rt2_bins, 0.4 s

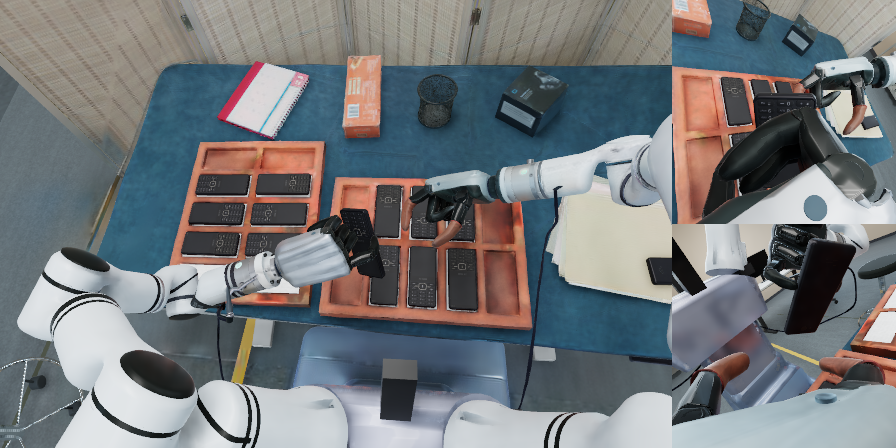R 320 -35 200, -77 63 -14, 62 66 -44, 66, tips -6 80 134, -13 139 147, -18 83 83, -33 84 73, -48 86 62. L 294 71 233, 58 -57 -58, -29 -81 51, 54, tips 11 86 127, 27 131 147, 33 80 94, 46 78 77, 62 74 66. Camera 3 2 889, 43 15 -89, 9 -99 -12

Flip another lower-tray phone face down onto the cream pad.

0 121 148 134 145 148 131 72 128 128 128 128 128 128 128 128 128 128 128 128 128 128 128 130 110 134 131 105 102 170 128 128 128 128 128 128 128 128 128 128 128 128 128 128 128
